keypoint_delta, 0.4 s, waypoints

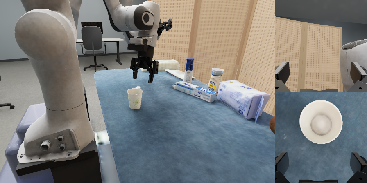R 23 247 728, -11 98 -15, -78 1 63, 85. L 123 -16 882, 16 -44 -88, -98 0 -18, 85. Camera 375, 0 39 92, 100 0 0

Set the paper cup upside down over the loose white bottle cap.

R485575483501500497494498503 L500500500500500500500500500
